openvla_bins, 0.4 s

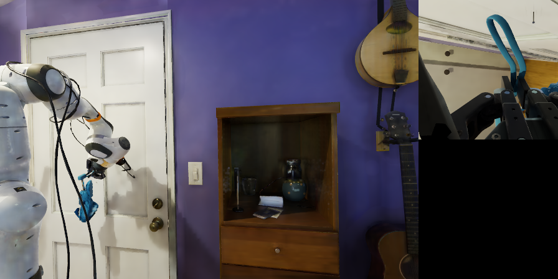R -650 191 1106, -74 51 44, 58 81 3, 13. Camera -97, -2 -100 -1

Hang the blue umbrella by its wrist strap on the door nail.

126 128 131 129 130 128 0
